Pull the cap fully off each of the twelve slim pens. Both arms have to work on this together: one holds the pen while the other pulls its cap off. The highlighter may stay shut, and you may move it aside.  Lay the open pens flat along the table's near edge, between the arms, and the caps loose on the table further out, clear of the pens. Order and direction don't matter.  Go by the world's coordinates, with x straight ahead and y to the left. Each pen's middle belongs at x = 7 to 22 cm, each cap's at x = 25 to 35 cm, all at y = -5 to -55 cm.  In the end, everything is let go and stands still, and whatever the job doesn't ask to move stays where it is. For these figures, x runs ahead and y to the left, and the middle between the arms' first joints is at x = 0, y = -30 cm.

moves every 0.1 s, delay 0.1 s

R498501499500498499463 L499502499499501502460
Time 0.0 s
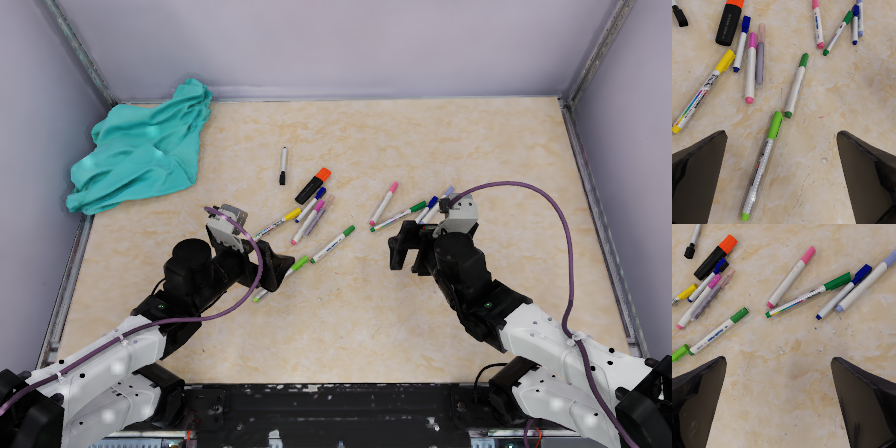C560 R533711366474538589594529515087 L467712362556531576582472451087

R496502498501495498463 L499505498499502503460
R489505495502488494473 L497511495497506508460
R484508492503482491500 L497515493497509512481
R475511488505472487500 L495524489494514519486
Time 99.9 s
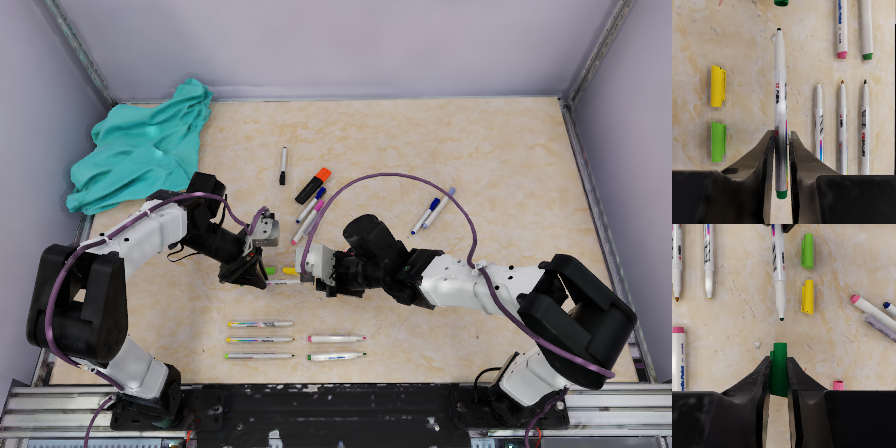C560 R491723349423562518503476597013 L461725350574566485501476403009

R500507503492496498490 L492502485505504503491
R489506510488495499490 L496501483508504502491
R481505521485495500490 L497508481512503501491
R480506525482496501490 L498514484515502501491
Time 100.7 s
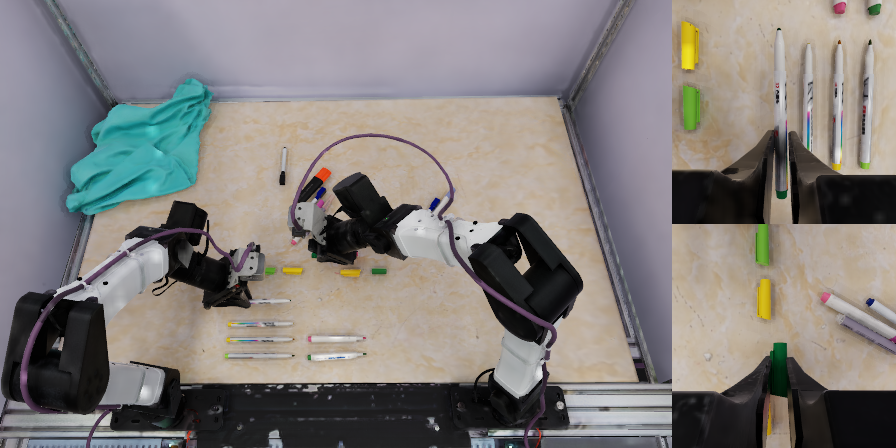C560 R485729365425566508504493600013 L455731342570571495501492400009

R498524491491496502490 L503520504507501500491
R497518492494496503490 L503519504505501500491
R497512493496497504490 L503517503503501500491
R497511493497497504490 L503517501
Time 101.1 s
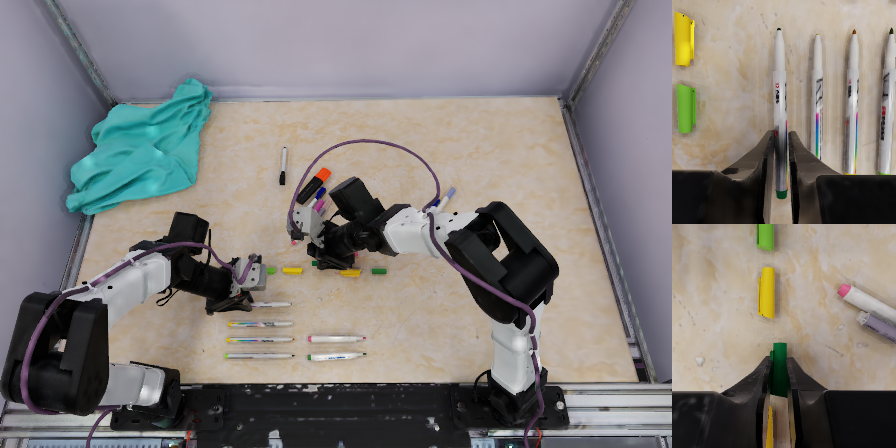C560 R485737365427568502503499600013 L455736343570571500501499400009

R499509493497497503490 L502514498
R501508491497497503490 L502511497
R502507490496497502490 L502508496
R502506490496497502490 L502507495
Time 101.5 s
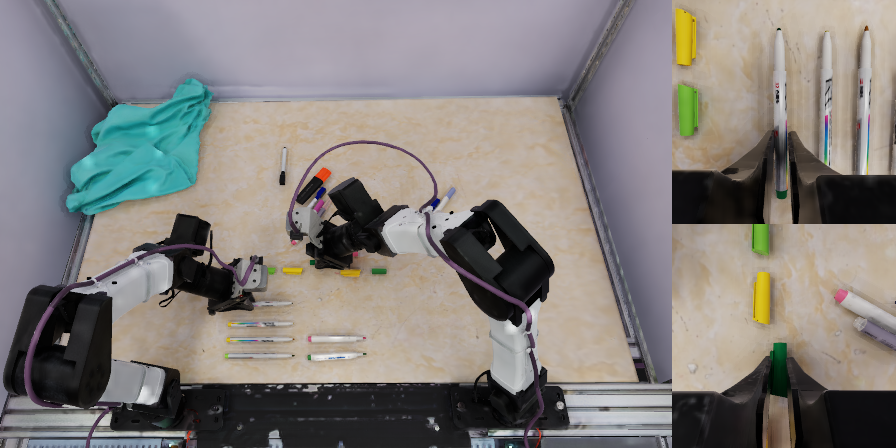C560 R484738366426567503503498600013 L455738344570571501501500400009

R503507489496497502490 L502508494
R503507489496497502490 L502508494
R503507489496497501490 L501507495
R502506492497498500490 L501504497
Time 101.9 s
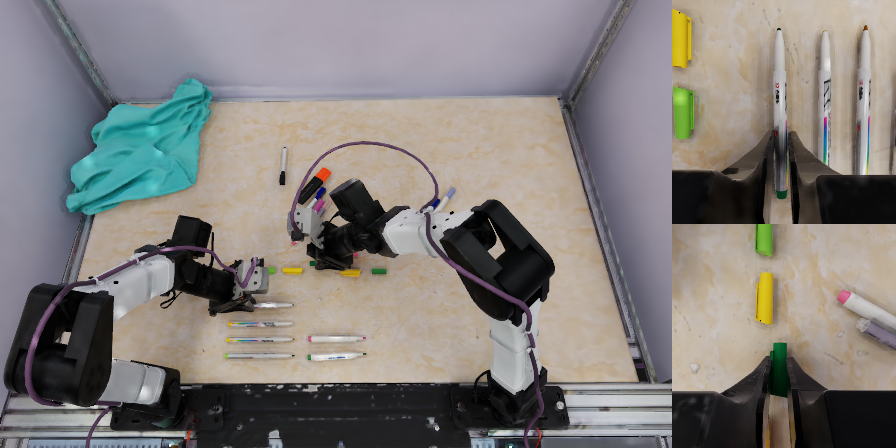C560 R484738365425566501502500600013 L455739343570571500500500400009

R500502495
R501501497
hold
hold
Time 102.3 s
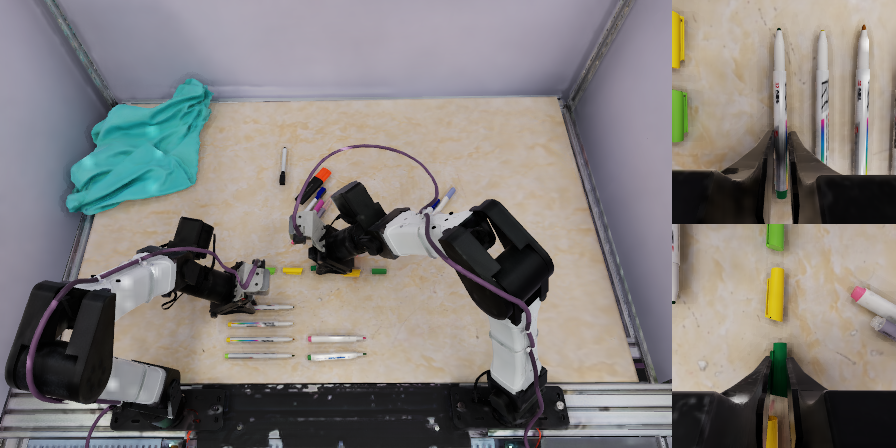C560 R484739363425566499500502600013 L456740343570571499500499400009

hold
hold
R500499501500500500514 L500500500500500500515
R500499501500500500513 L500500500500500500515
R500499501500500500512 L500500500500500500514
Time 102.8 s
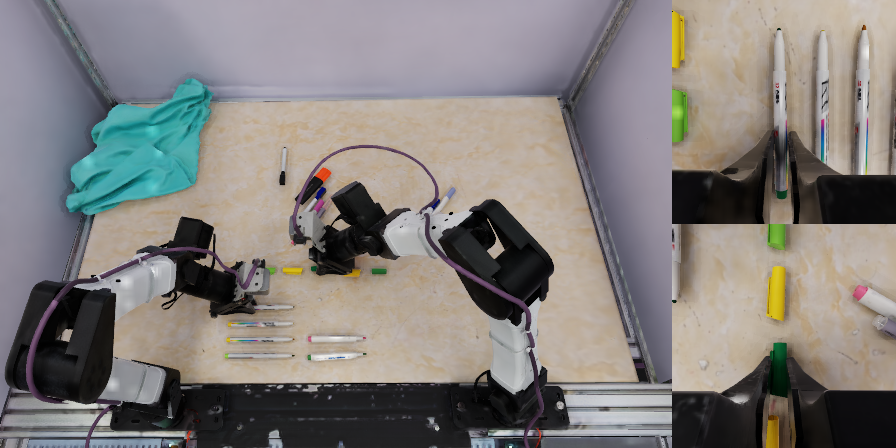C560 R484739363425566499500503600018 L456740343570571499500499400015

hold
hold
hold
hold
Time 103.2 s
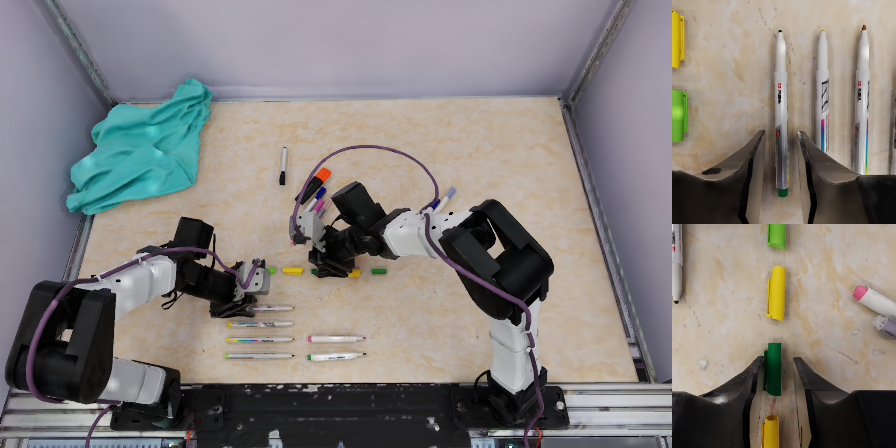C560 R484739363425566499500502600024 L456740343570571499500499400023

R497482504502500502500 L501483507504500499500
R494464508504500503500 L503467514507500498500
R498447506505500503500 L503455518507498498500
R502431505506500504500 L504447522506495498500
R517437498507500503500 L504454528502487499500
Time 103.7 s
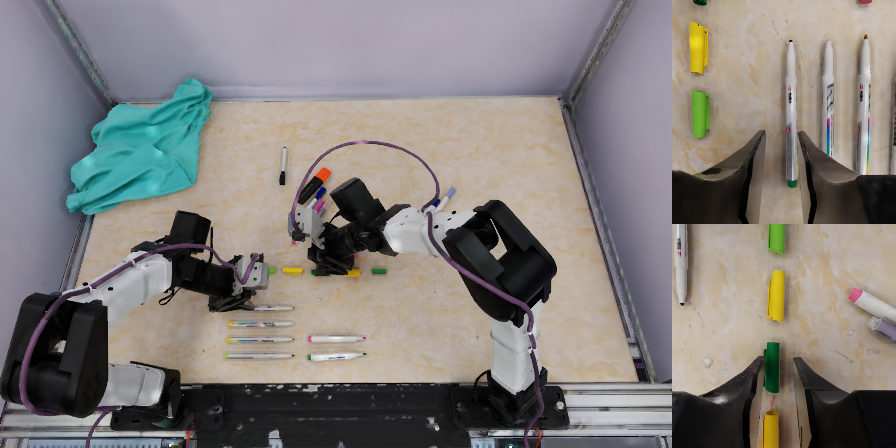C560 R484735364425566499500502600024 L456733346571570504501505400023

R532453491507501502500 L504465532498479500500
R552478482507501499514 L505478547496468500510
R568498472506500497514 L507485564498460499510
R575507468507499497510 L508489579500453499507
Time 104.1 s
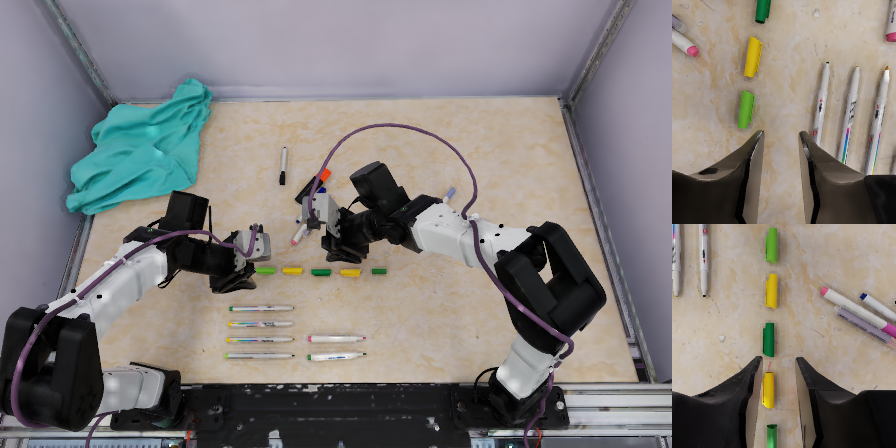C560 R494720362422563506502493600033 L458725354569571515518503402029

R573505469509498498500 L509489589502449498500
R569501471510497499500 L509486594504447498500
R567499470510496499500 L508482598506445498500
R556505472508496499500 L507481598507445498500
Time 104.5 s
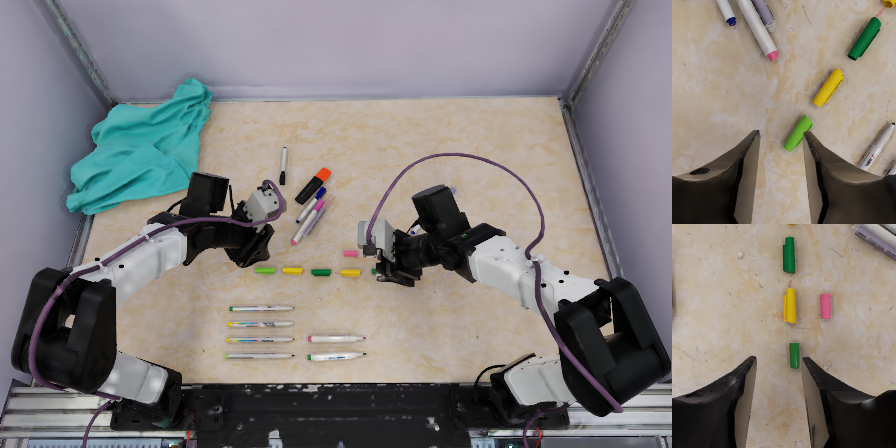C560 R515722355424564512504487599038 L460727370557575534553498415032

R547512473505495499500 L505481596508444498500
R530519476502494499500 L504484593508445498500
R519522480500494499500 L502487590507445498500
R508516484499495500500 L500495579507451498500
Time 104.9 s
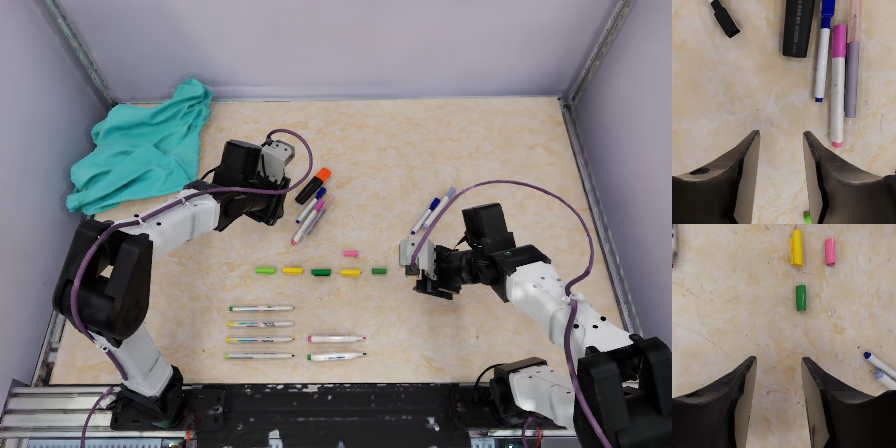C560 R533723350425564518504478597038 L464727397530576558589500454032

R502508489500496501500 L497504566506456498500
R499502493500497501500 L493512544504467499500
R499501494 L492515531504475500500
R499501494 L493506520504484501500
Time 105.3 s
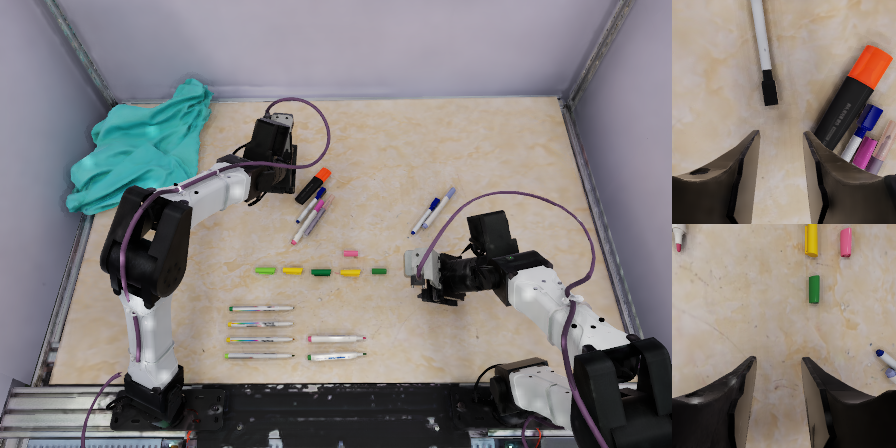C560 R534726348425564516501477597038 L465733414508575566599500489032

R499501494 L495494516505489500500
R499502494 L499485516507493500500
R500502495 L500482517507495500500
R500502496 L500484515507497500500
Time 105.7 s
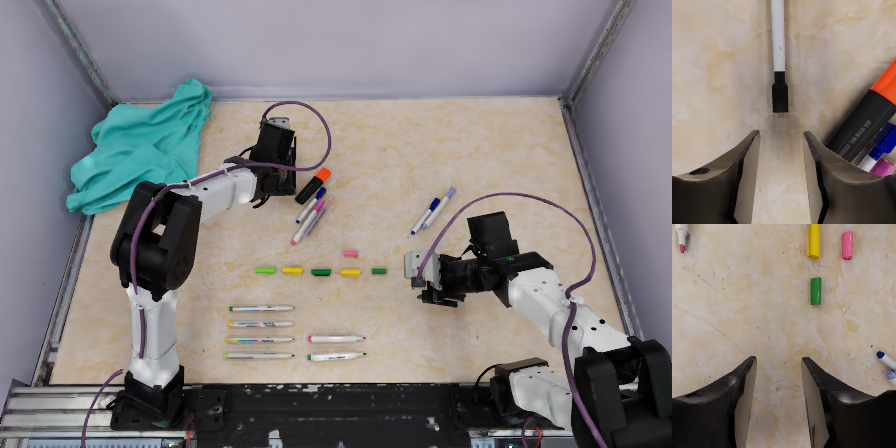C560 R534726347424563516500477597038 L464737415501576565600501498032

R500500498 L500484515506497500500
L499487512505498500500
L499491509504498500500
L499496505
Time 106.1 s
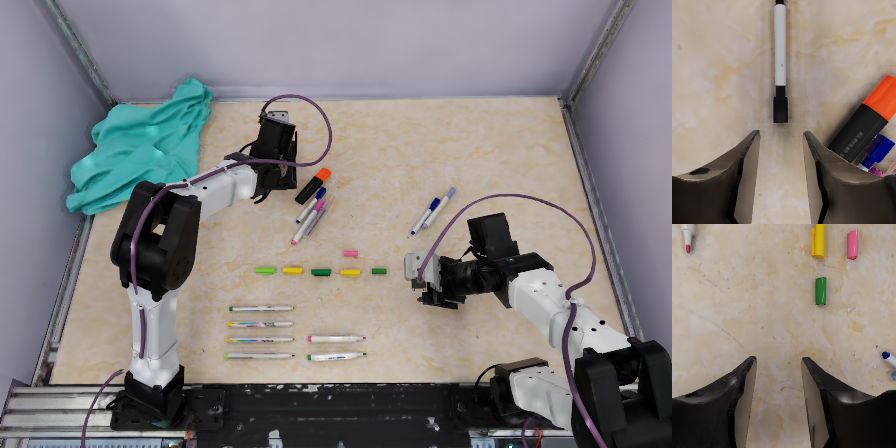C560 R534726346424563515500478597038 L464733418500573568600501500032

L499499502
hold
hold
hold
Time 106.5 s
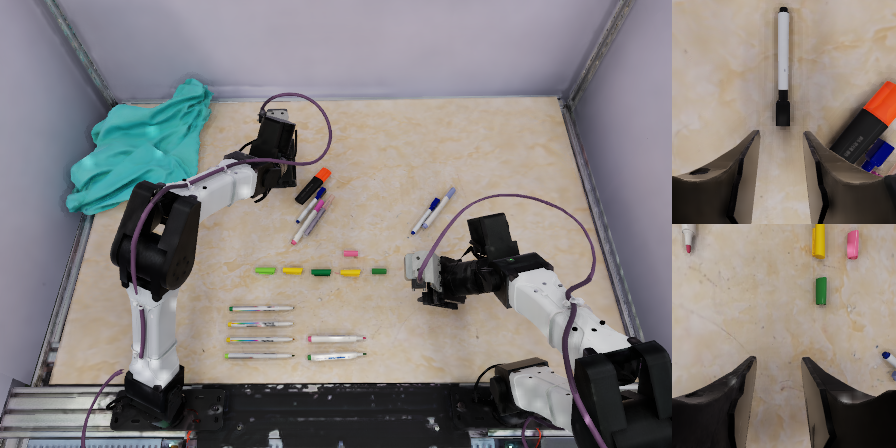C560 R534726346424563515500478597038 L464733419499572569600501501032

hold
hold
hold
hold
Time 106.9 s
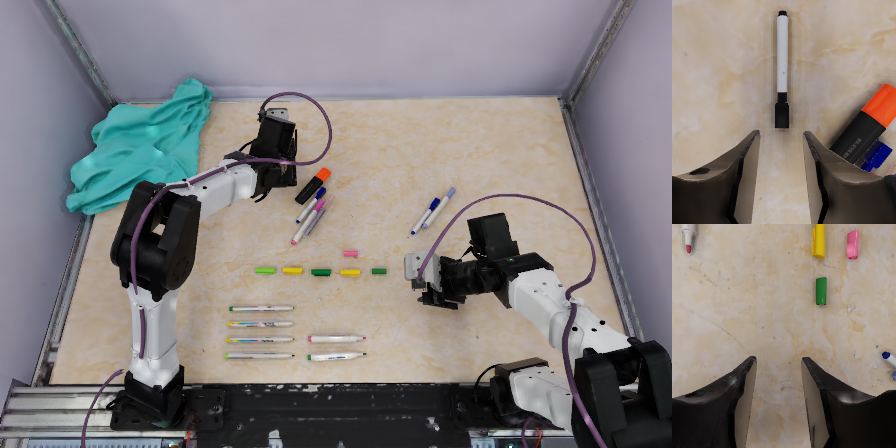C560 R534726346424563515500478597038 L464732419499572570600501501032

L498503507
L497505514
L497509517499501500500
L497513515
L495517508
L496518505
